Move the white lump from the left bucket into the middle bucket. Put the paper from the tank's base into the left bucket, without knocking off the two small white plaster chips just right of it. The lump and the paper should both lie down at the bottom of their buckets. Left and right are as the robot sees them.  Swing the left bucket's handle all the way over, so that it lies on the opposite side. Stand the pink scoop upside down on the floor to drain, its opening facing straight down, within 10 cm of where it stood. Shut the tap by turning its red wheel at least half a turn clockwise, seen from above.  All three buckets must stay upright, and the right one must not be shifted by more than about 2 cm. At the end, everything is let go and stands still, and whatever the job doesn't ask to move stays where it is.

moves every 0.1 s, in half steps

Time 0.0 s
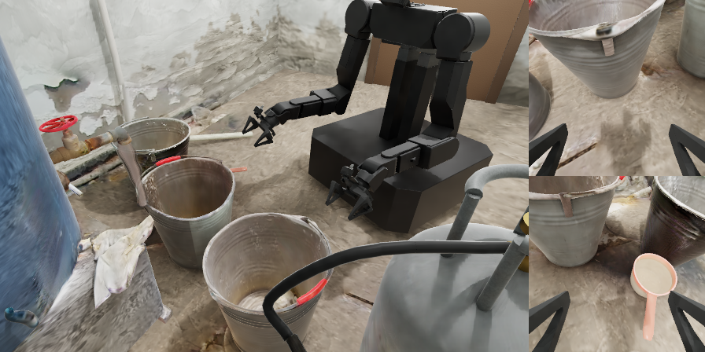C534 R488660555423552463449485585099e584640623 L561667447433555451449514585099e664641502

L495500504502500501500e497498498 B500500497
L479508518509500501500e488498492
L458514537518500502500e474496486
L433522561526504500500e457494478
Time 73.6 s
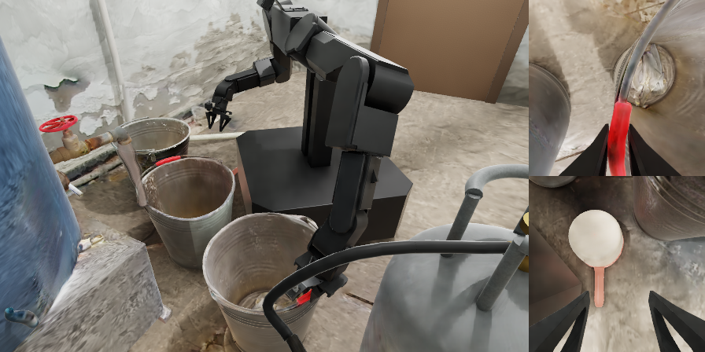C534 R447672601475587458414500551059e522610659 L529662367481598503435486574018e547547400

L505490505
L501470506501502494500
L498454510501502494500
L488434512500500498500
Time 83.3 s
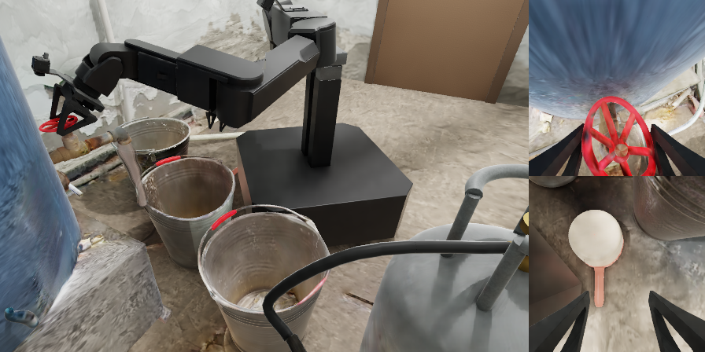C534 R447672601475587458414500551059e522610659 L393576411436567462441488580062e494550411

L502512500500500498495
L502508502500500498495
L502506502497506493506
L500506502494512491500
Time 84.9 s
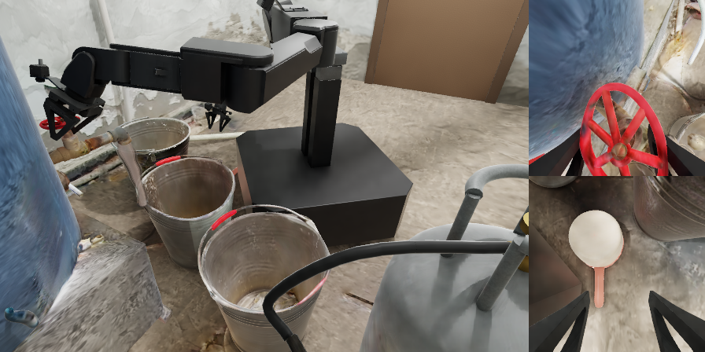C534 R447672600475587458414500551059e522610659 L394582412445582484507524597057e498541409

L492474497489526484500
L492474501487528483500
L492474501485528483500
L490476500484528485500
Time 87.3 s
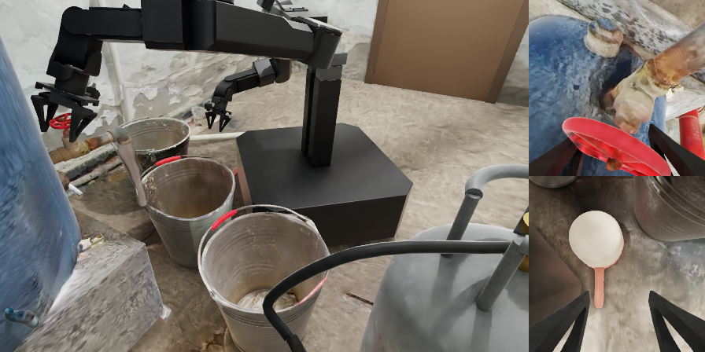C534 R447672600475587458414500550059e522610659 L393581408464586464593532481059e480520428

L500484522494546499500
L502484523494546499500
L504484521492544500500
L506484521494544501500e535492474
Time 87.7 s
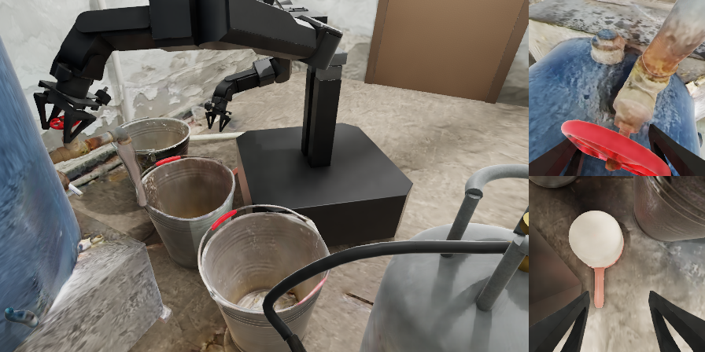C534 R447672600475587458414500550059e522610659 L392580409453584473583531454059e485517426

L506484521494544501500e538500470
L506488523495542503500
L506486523493542505500
L506486523491544504500
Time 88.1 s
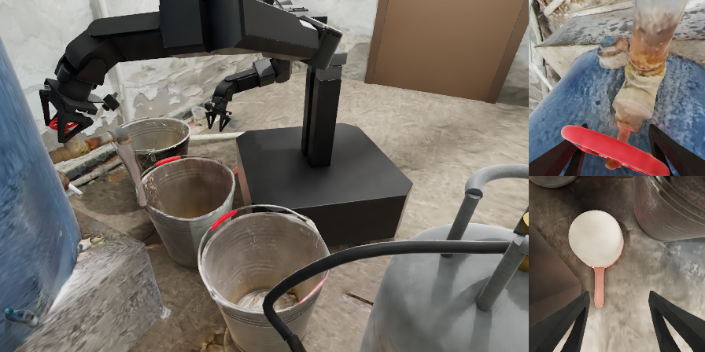C534 R447672600475587458414500551059e522610659 L391580411444581483565531431059e490519421

L508484522491544504500e539514466
L511486520491542504500e539522464
L500500500500500500500 B500500500
L500500500500500500500
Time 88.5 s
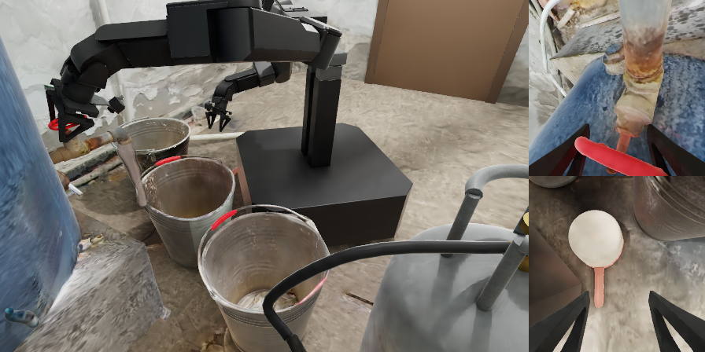C534 R447672600475587458414500551059e522610659 L392581412442581489558532425056e493522417

L486488497482520499506
L496486499494506501500
L498484498
L498484498e501482508
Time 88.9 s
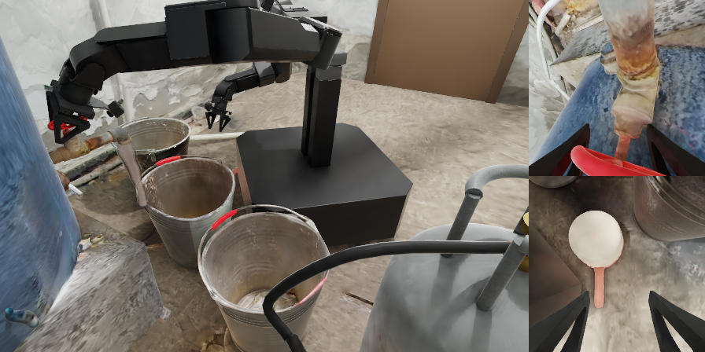C534 R447672600475587458414500551059e522610659 L391581412442580489552526419055e492522418

L498484498498500502514
L500486498496500499509e502496500
L498480498498500502505
L496486501
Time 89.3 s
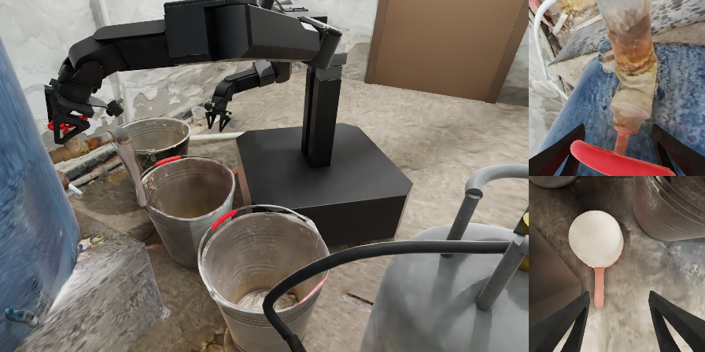C534 R447672600475587458414500551059e522610659 L391580411442581487552525418065e492521418

L500494500
L502496498
L504492501
L506492503
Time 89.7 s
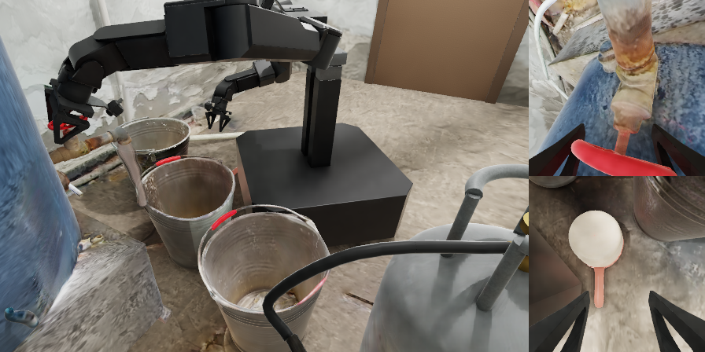C534 R447672600475587458414500551059e522610659 L391580411442581487553524419065e492521418

L507486505502502502500
L510478510503502505500
L511474508503500505500e524506482
L508472510503502505500e521508484
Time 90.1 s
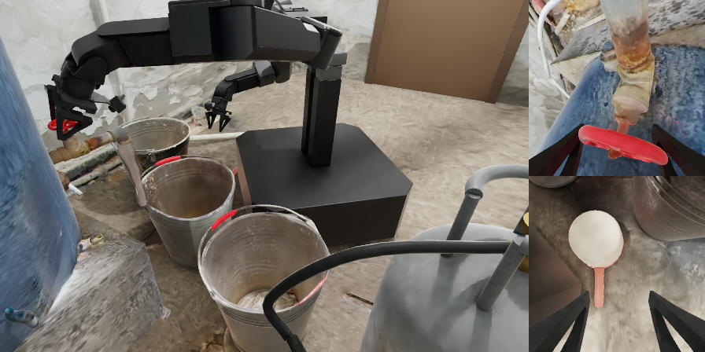C534 R447672600475587458414500551059e522610659 L392577412441580488552526419065e494521417

L502484509501502504495
L505504507502502500495
L501506506500504500492
L501504508500504500492
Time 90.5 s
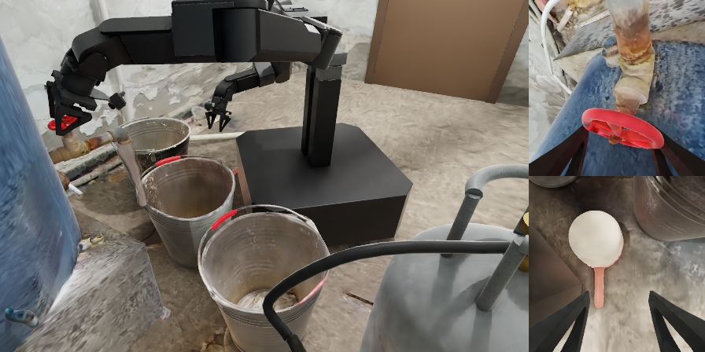C534 R447672600475587458414500551059e522610659 L393576411440579488552528419056e496522416

L500504510500502500492
L501504508500502500492
L500504510500504500495
L501504508500504498495
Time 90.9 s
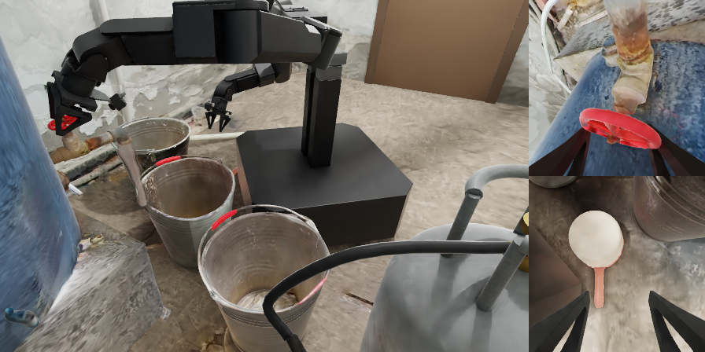C534 R447672600475587458414500551059e522610659 L393576411440579488552528419055e497522415

L501504508498508500506
L501502508498512502500
L501502508495522503500
L501502508495530503500
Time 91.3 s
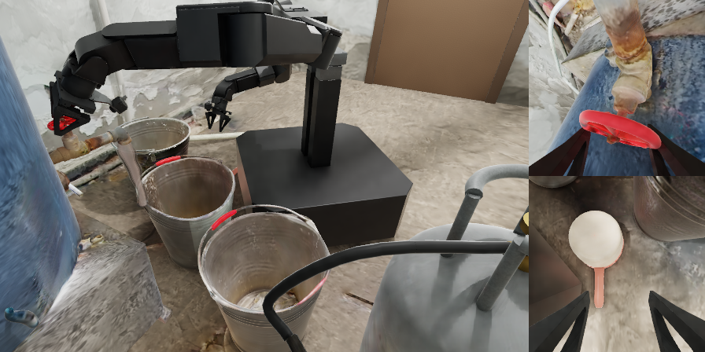C534 R447672600475587458414500551059e522610659 L393576412436577494541528413055e499523414

L501502508495530505500
L501500508495530505500
L502502509495530505500
L502502509495530505500
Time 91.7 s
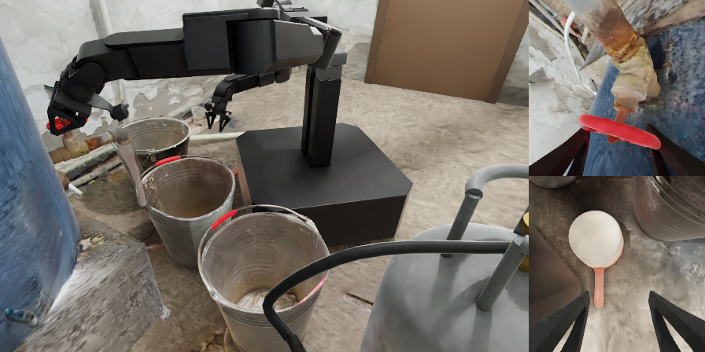C534 R447672600475587458414500550059e522610659 L392576412432573506520527406055e501525412

L502502509497524504500
L503502507498516502500
L503504505498510500500
L503506505
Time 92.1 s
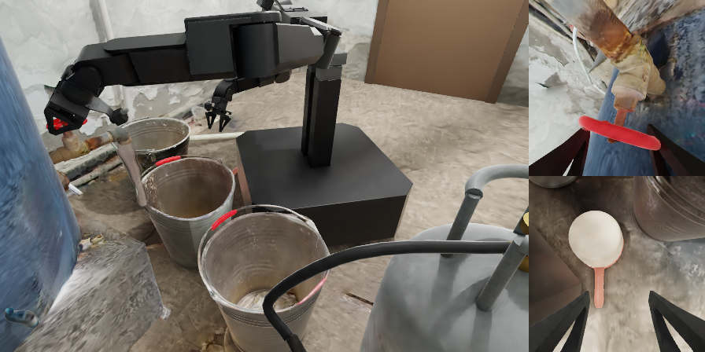C534 R447672600475587458414500551059e522610659 L392575413431571512511526404055e502526411

L503504505499502496523
L503504505499502496523
L500502500498500500515e500506498
L497498495e500506498
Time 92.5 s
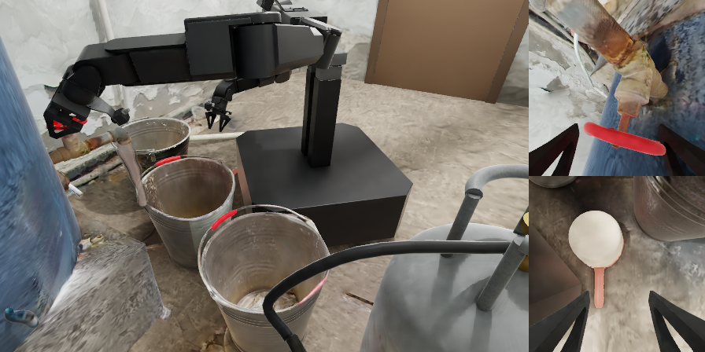C534 R447672600475587458414500551059e522610659 L393576414432573512509525403077e502526411

hold
L501498496
L501496496
L511486494
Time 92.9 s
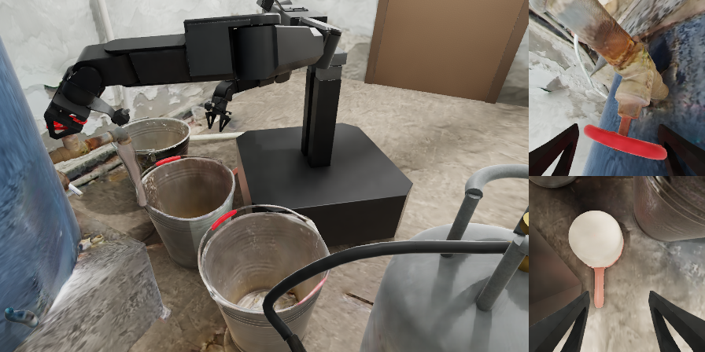C534 R447672600475587458414500551059e522610659 L393577414432573512509525404077e502527411

L522474492
L540448493
L553420487
L553408501499500508500
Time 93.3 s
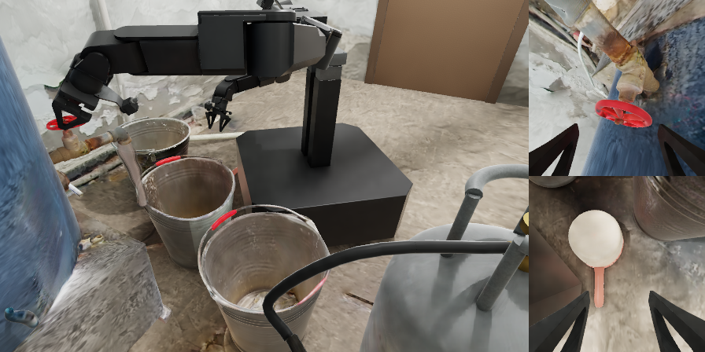C534 R447672600475587458414500551059e522610659 L401569413434574512510525404077e509525408

L549414521
L537432533
L525440531499504506500
L514466515
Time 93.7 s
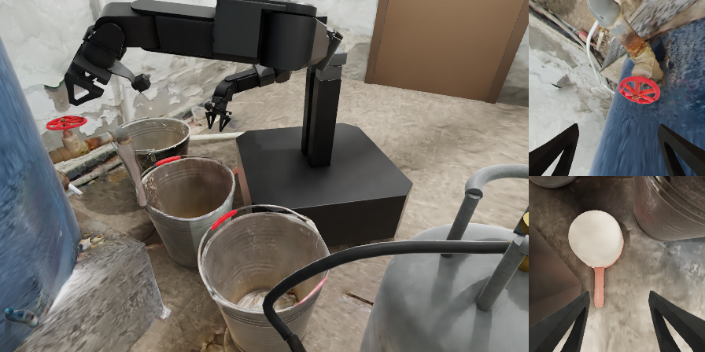C534 R447672600475587458414500551059e522610659 L407560418434574513509526404077e516522407

L506478503
L503486494
L503486494
L503486494
L503486494
L503488496
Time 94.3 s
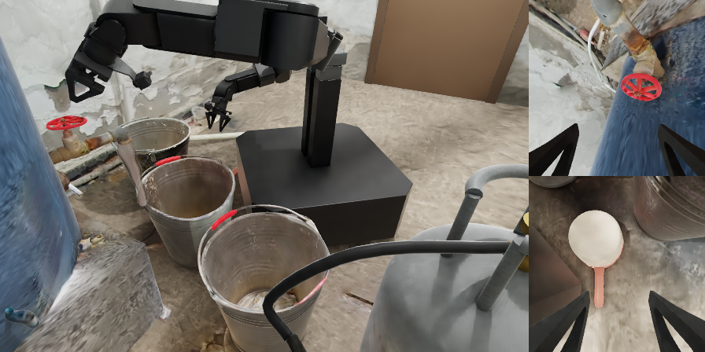C534 R447672600475587458414500551059e522610659 L407558418433573513509526404077e517522407

L500490498
L500496500
hold
hold
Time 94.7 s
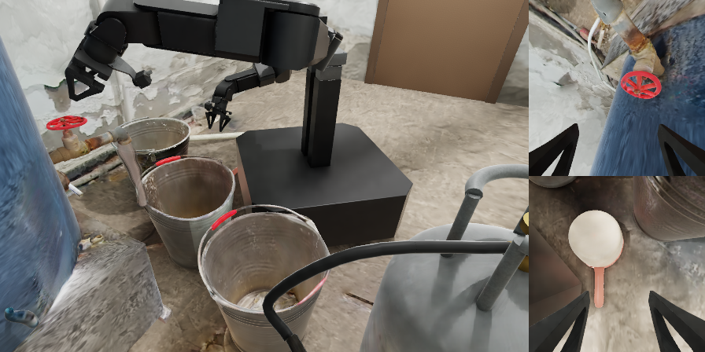C534 R447672600475587458414500551059e522610659 L407557418432573513509526404077e518522407

hold
hold
hold
hold
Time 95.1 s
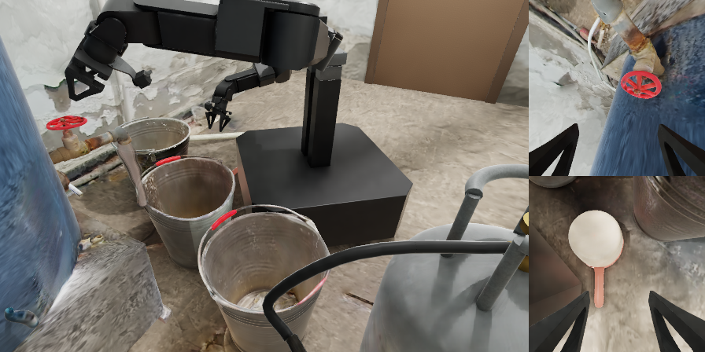C534 R447672600475587458414500551059e522610659 L407557418432573513509525404077e518522407

hold
hold
hold
hold
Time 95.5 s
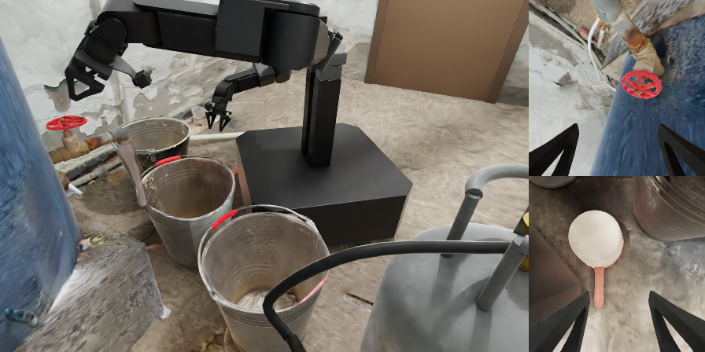C534 R447672600475587458414500551059e522610659 L407557418432573513509525404077e518522407

hold
hold
hold
hold
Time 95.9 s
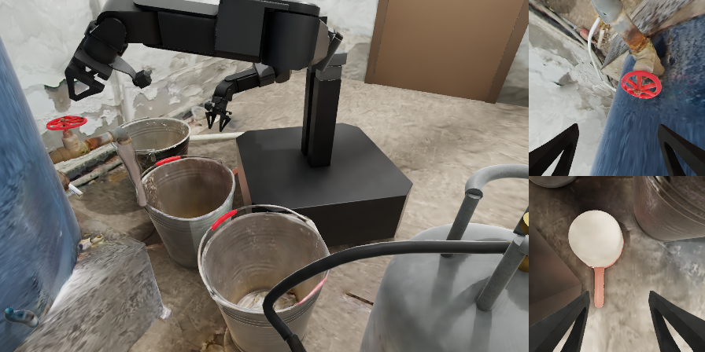C534 R447672600475587458414500551059e522610659 L407557418432573513509525404077e518522407

done
